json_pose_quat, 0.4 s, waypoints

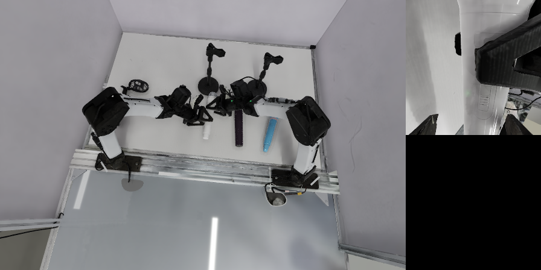R 285 7 79, 3 84 -55, 2 55 84, 34. L 218 22 76, -5 -82 -57, -4 -57 82, 69. Camera -195 9 986, 35 2 -94, 9 -100 1
{"right": {"position": [0.285, 0.007, 0.079], "rotation": [0.010, 0.016, 0.879, 0.476], "gripper": 0.034}, "left": {"position": [0.218, 0.022, 0.076], "rotation": [0.464, 0.885, -0.031, -0.013], "gripper": 0.069}}

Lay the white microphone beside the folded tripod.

{"right": {"position": [0.286, 0.007, 0.080], "rotation": [0.009, 0.015, 0.879, 0.476], "gripper": 0.000}, "left": {"position": [0.223, 0.013, 0.083], "rotation": [0.476, 0.879, -0.039, 0.001], "gripper": 0.070}}
